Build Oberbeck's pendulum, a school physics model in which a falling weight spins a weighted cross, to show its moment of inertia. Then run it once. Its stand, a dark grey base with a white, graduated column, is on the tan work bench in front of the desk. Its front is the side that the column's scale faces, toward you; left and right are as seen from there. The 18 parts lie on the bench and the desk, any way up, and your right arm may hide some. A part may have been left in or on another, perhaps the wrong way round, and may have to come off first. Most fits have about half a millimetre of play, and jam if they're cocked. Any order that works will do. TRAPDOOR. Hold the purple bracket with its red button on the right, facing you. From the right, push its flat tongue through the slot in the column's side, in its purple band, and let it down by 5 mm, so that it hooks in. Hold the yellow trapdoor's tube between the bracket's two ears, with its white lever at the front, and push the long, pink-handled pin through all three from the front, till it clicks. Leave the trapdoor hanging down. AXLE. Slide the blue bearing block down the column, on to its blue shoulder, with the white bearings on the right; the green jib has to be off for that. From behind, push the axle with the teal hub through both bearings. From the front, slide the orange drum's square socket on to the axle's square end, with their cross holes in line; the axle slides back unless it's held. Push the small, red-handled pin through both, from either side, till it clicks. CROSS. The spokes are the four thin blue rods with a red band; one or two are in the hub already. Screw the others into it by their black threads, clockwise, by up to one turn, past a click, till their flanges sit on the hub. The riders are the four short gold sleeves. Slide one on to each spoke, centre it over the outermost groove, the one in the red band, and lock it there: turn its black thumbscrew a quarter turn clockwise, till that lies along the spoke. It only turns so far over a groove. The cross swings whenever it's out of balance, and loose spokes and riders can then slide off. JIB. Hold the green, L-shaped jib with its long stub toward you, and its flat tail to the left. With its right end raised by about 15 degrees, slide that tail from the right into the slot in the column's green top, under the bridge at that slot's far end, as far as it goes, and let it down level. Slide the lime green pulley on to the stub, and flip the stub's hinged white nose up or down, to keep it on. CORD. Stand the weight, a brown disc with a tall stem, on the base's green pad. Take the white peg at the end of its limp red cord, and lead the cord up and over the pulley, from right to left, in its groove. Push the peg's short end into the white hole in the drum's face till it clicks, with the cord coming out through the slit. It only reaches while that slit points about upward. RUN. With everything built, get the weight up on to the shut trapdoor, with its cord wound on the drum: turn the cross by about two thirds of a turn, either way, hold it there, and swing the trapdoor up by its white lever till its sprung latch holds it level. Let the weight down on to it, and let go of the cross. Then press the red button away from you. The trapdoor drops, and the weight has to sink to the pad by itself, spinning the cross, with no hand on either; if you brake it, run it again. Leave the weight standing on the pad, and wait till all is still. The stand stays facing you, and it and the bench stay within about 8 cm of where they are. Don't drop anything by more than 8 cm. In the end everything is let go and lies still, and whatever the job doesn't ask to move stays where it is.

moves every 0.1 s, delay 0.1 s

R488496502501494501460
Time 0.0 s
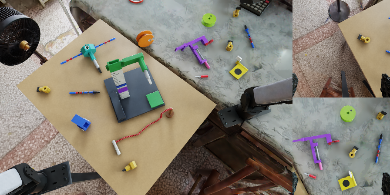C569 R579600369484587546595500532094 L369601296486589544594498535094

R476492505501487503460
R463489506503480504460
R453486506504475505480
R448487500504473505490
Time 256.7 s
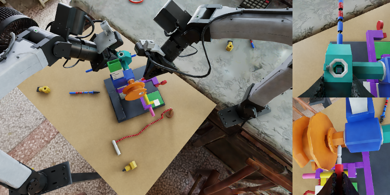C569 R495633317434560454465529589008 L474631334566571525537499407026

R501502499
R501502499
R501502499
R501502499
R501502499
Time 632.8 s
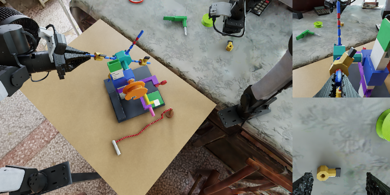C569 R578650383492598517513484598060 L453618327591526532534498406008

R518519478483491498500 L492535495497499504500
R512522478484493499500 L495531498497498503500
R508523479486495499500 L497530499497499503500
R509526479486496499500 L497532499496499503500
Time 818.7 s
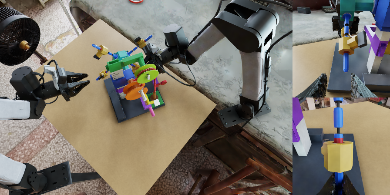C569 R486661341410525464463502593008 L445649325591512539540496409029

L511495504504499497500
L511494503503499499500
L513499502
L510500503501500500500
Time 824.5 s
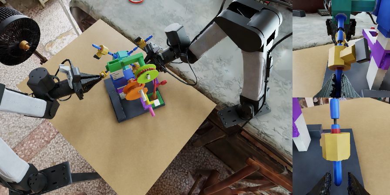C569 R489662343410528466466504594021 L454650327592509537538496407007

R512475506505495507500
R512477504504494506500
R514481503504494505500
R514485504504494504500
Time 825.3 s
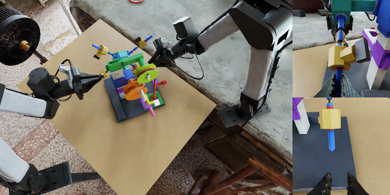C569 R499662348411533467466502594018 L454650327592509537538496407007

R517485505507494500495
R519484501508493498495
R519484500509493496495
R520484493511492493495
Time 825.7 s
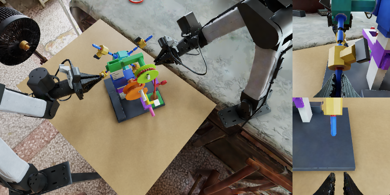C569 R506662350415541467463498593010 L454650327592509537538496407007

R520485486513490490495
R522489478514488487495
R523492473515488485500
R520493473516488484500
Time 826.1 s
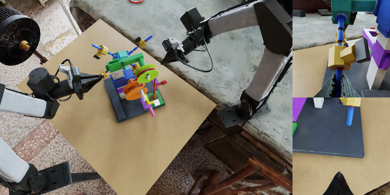C569 R513660347424556467455492589000 L454650327592509537538496407007

R516493473518488484500
R516495475518489485500
R516497477518490485508
R515497481519492485500
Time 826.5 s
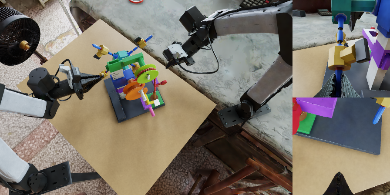C569 R517658340438573473444482581000 L454650327592509537538496407007

R513496484521494486500
R509493489523496489500
R506491494525497492500
R504488497524499495500
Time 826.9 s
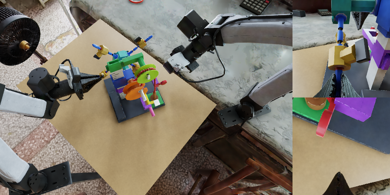C569 R520656334449585487435472570000 L454650327592509537538496407007

R503487499524501496500
R501485500522503499500
R498483502521504501500
R497481504520506503500
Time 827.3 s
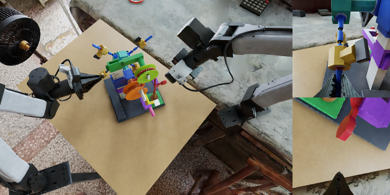C569 R522654331455589505430461561000 L454650327592509537538496407007

R495479505520507505500
R495477505520509507500
R495475505521510508500
R496472505522512511500
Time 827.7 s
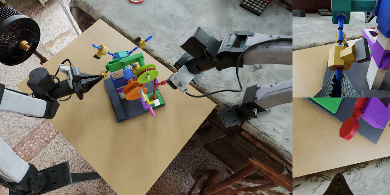C569 R523650330455587523432451554000 L454650327592509537538496407007

R497468504522514513500
R502467501522517515500
R505466499521520516500
R503465493519522520500
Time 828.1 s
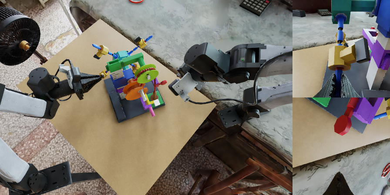C569 R525644326452576544439435546000 L454650327592509537538496407007

R501464489517523523500
R502472481513521523500
R505480477509520523500
R505491474506517519500 L494487498498499507500
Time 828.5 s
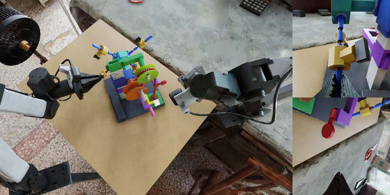C569 R524637317446560559456420541000 L454650327592509537538496407007

R503499473504514515500 L487474496494499513500
R502498484502512512500 L488475496495499512500
R499496481501510513500 L489472499494500515508
R495495475501508514500 L493475500491501518500
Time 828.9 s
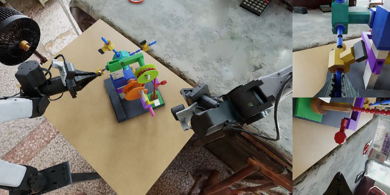C569 R527641309448555566462417540000 L451640325590519538539498408008

R493495476501506512500 L495482500490501516500
R491496474501505514500 L497478500493500511500
R489496471501504516500 L498478501494499506500
R487496468502501516500 L499479502495499504500
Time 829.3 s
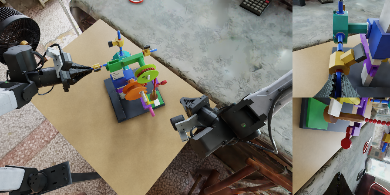C569 R525644299446550567466414538000 L450632325588532536539496408008

R488503469504498515500 L503471504498499503500
R489508470506496515500 L507465506
R489511471507494514500 L508464507
R485510483504496512500 L512461510
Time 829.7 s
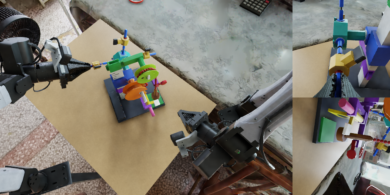C569 R524648291440544567469410530000 L451627325587535535539494408008

R483506495501498511500 L516461511
R484504503501499508500 L517463512
R487502503502499506500 L513472510
R488501503502499505500 L511480510
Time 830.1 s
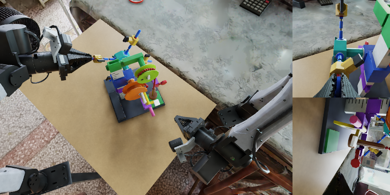C569 R521652289436539566472408528000 L456616328587535535539496408008

R489500503502499504500 L510484510
R491500506502500504500 L511484510
R492498505502500504500 L512485511
R493497504501501504500 L511488511
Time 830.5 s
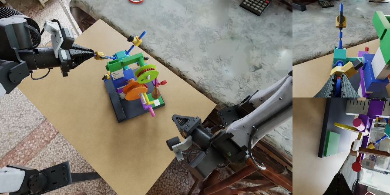C569 R519654291435539566471408526000 L458613328586535536540497408008

R492496503501501504500 L510489511
R493497504501501504500 L510490511
R493497504501501504500 L510489511
R495498504501501504500 L509490510
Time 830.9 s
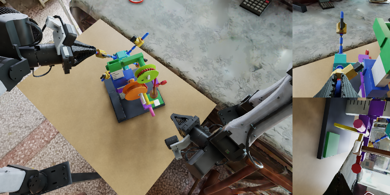C569 R518654291435539566471408526000 L460611329586535536540496408008

R495497502501501504500 L507492509
R496496502501500504500 L505494508
R496496502500501504500 L505495508
R497496502500501504500 L505495508
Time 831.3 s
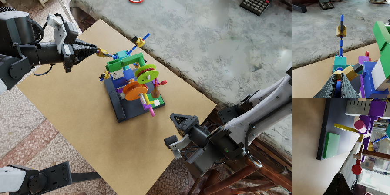C569 R518655292435539566471408525000 L461610330586536536540496409008

R496495501500501505500 L504495507
R497495501500501504500 L502497505
R498496501500501503500 L501499504
R499497501 L500500503
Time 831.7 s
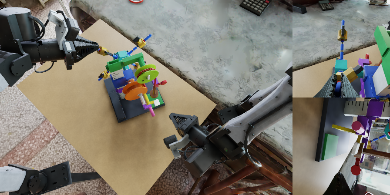C569 R517654292435537566473407526000 L462609331586535536540495408008

L500500502
hold
hold
hold
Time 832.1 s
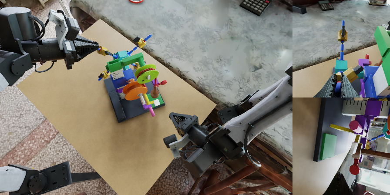C569 R517654292435536566474407525000 L462609331587535536540495408008

hold
L512493507
L524486512500499500500
L522487511
L518493509496497507500
L513498509493496515500
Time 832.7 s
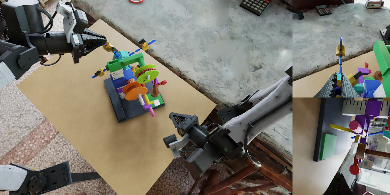C569 R517654292435536566474407525000 L469605334588534534537496407008

L515500509490496521500
L514501507491497525500
L515504508494497519500
L516505507496497513500
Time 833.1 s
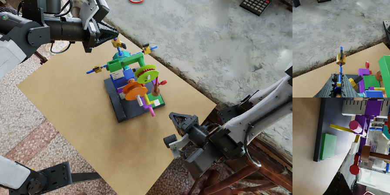C569 R517654292435536566474407526000 L479604339580553530538494408008

L515505506499497507500
L514507507500497505500
L512508508500497503500
L511508508499497503500
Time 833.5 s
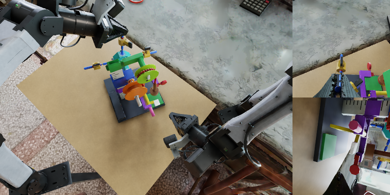C569 R517654292435536566474407526000 L485605341577556530539495408008

L510508507499498502500
L508508506499498502500
L506508505500498502500
L506508505500498502500
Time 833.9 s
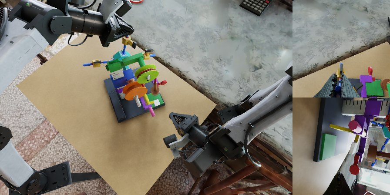C569 R517654292435536566475407526000 L488606342577556530539495408008

L507508505
L507508506
L505507505
L502506504
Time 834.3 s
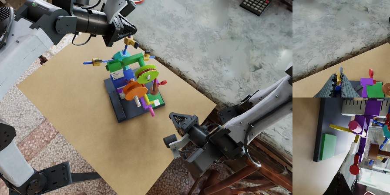C569 R517654292435536566475407526000 L490607343577557530539495408008

L500505503
L499505503
L499505503
L499505503
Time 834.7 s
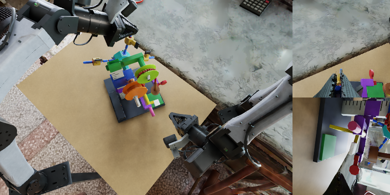C569 R517653292435536566475407526000 L491607343577557530539495408008

L499505502
L499504502
L498504502
L499504501
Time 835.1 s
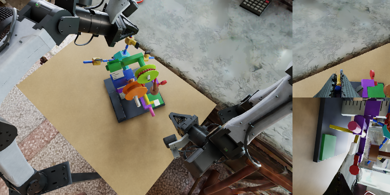C569 R517653292435536566475407526000 L491608343576557531540496408008

L499503500
L500503499
L500503499
L499503499
L499503499
L499503499
L499503499
L499503499
L499503499
L499503499
L500503499
L499503499
L499503499
L499503499
L499502499
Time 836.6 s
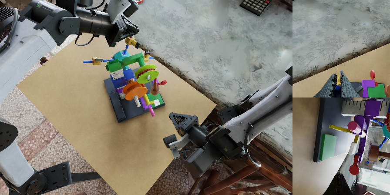C569 R517653292435536566475407526000 L491608343576557531540496408008

R492505501500498500500 L499502499
R484510503499497499500 L499502499
R481513508500497499500 L499502499
R484516512501496497500 L499502499
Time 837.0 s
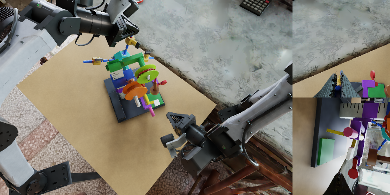C569 R514653293434536566477407528000 L491608343576557531540496408008

R486517513502496496500 L499502499
R486517512502495496500 L499502499
R486518511502495497500 L499502499
R487520511502495496500 L499502499
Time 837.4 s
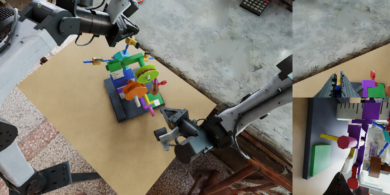C569 R508655299434535566478406528000 L491608343576557531540496408008

R486516511502496496500 L499502499
R485511511501497497500 L499502499
R493505507501497497500 L499502499
R500503503502498496500 L499502499
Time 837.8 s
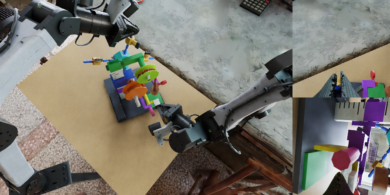C569 R505656303434535567478406527000 L491608343576557531540496408008

R503501499501497496500 L499502499
R503499498501497496500 L499502499
R504496499501497497500 L499502499
R504496499501497496500 L499502499
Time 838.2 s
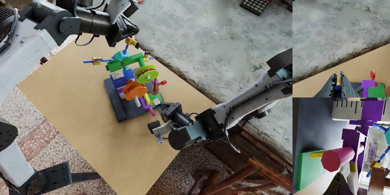C569 R505655303435535567477406527000 L491608343576557531540496408008

R504496499501498496500 L499502499
R504497499501498496500 L499502499
R503496498501498496500 L499502499
R501494498500498497500 L499502499
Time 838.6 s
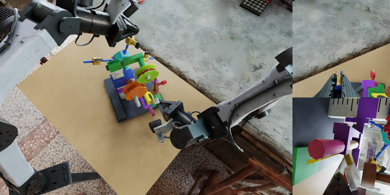C569 R506652304435535567476406526000 L491608343576557531540496408008

R499492498500498498500 L499502499
R499493497500498498500 L499502499
R498494497500497498500 L499502499
R497494497500497497500 L499502499
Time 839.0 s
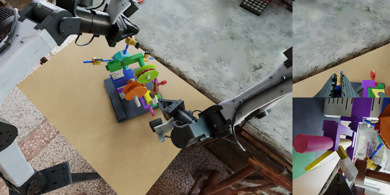C569 R506649304435535567476406526000 L491608343576557531540496408008

R496494497500498498500
R495494497
R495496498
R496498498501499497500 L500502499
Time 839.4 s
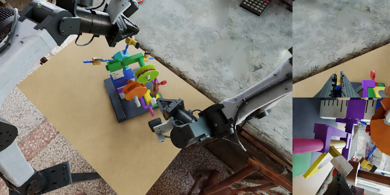C569 R505647303435535567476406526000 L491608343576557531540496408008

R495496498501499498500
R494495498501499499500
R496497499
R498499499
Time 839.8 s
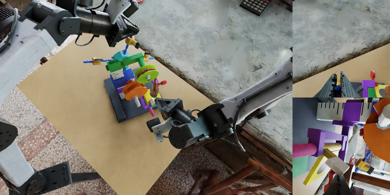C569 R504645303435535567477406526000 L491608343576557531540496408008

hold
hold
hold
hold
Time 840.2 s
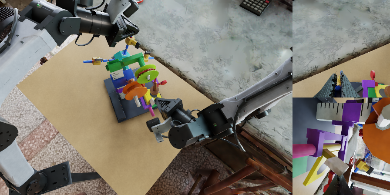C569 R504645303435535567476406526000 L491608343576557531540496408008

hold
hold
hold
hold
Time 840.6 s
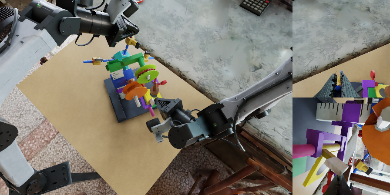C569 R504645303435535567475406525000 L491608343576557531540496408008

R490500493496497503500
R481498485493495506500
R478497482492494506500
R479498482493495506500
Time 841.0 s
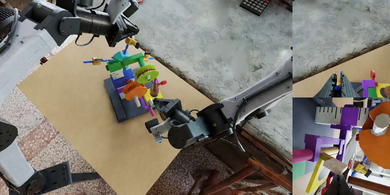C569 R502644302433535565477406526000 L491608343576557531540496408008

R482501483494494503500
R483503483494494502500
R486505486495495501500
R489508489497496499500
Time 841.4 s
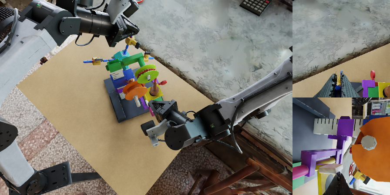C569 R498643299431536562478407529000 L491608343576557531540496408008

R492508492498497499500
R494507493498497499500
R499506498499499500500
R503505502500501500500
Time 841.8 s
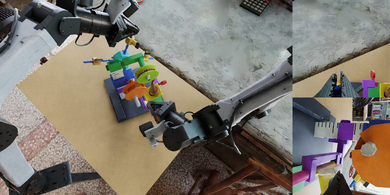C569 R497643299431536562477407529000 L491608343576557531540496408008

R504505503
R507506505502502499500
R509506507503502498500
R511507509504503497500
R513508511505503497500
R515508512505504497500
R514508512505504497500
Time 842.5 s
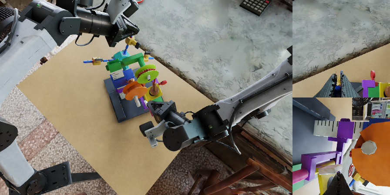C569 R498643300432536564476407527000 L491608343576557531540496408008

R513507510503503498500
R514507509502502498500
R513507508502502498500
R511506507502502498500
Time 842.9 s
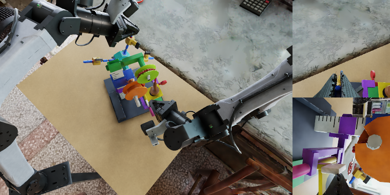C569 R499644301433536564475407526000 L491608343576557531540496408008

R510505506502502498500
R509505506
R509505506
R508504506
